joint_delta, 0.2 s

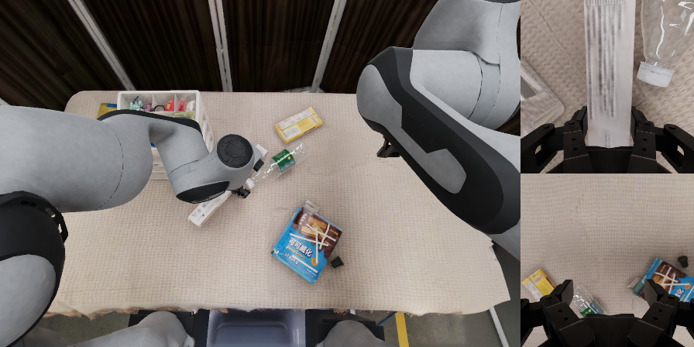R joints -1 -14 0 -132 -1 117 44, 464 -259 297, -2 -1 -100, -100 -1 2, 78. L joints 18 16 -36 -146 51 154 -71, 423 100 44, 12 16 -98, -60 -77 -20, 43. Camera 150 -12 841, 37 2 -93, 5 -100 0

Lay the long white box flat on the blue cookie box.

R500500500500500500500499 L506472494483497501505499
